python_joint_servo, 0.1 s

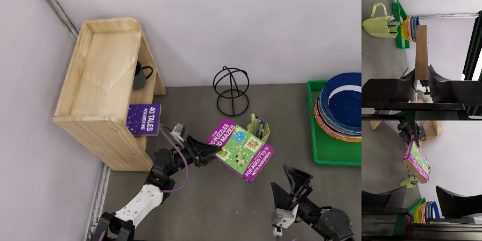R joints 24 37 25 12 -24 -63, 264 -142 275, 66 75 -2, 37 -30 88, 86. L joints -20 88 44 43 37 -89, 357 47 260, 56 -83 -3, 1 -2 100, 25. Camera 2 -14 1154, 45 19 -87, 9 -98 -17
right.servo_j([0.426, 0.653, 0.431, 0.213, -0.417, -1.098])
right.gripper.move(0.086)
left.servo_j([-0.342, 1.541, 0.771, 0.747, 0.643, -1.549])
left.gripper.move(0.025)

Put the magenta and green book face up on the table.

right.servo_j([0.428, 0.653, 0.420, 0.241, -0.426, -1.095])
left.servo_j([-0.339, 1.561, 0.760, 0.790, 0.627, -1.575])
left.gripper.move(0.000)
